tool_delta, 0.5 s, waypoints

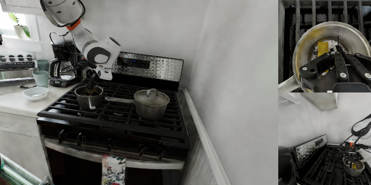R -260 388 778, -46 88 10, 15 -4 99, 2. Camera 480, 4 41 91, 99 -10 0

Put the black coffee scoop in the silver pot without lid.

R485496518502498500498
